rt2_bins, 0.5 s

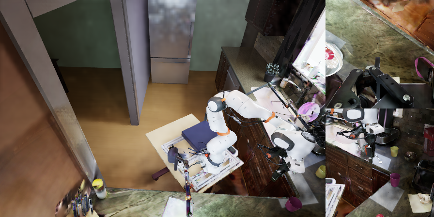R 67 -374 303, -11 -3 -99, 99 -4 -11, 68. Camera -790 -470 1297, 39 65 -65, 86 -51 0

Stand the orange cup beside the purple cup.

0 222 156 113 128 131 187 127
